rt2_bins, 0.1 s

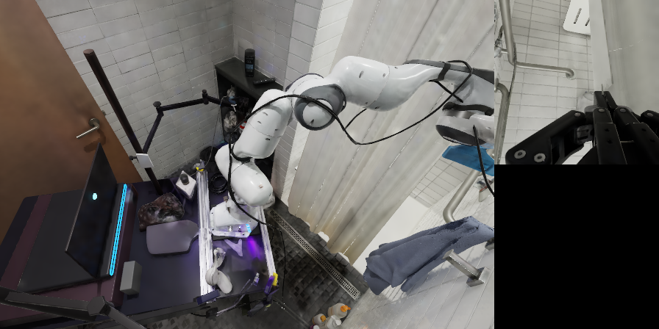R -778 -6 408, -51 -54 -67, 73 -69 0, 4. Camera 53 470 986, -9 -62 -78, -99 15 0

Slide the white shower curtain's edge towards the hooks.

0 128 128 128 128 128 128 255
